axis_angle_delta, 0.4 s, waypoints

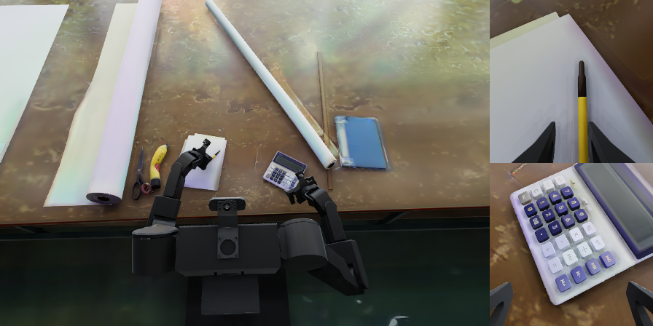R 347 -284 51, 60 37 -71, 53 -85 0, 98. L 525 121 28, 51 -42 -75, -64 -77 -1, 29. Camera -150 -34 1213, 47 -2 -88, -3 -100 1

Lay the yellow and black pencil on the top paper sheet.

right position: 0.0 0.0 0.0; rotation: 0.58 -0.43 0.69 0.4; gripper: 10.0
left position: -0.5 -0.3 -1.6; rotation: 0.00 0.87 -0.50 1.8; gripper: 3.0
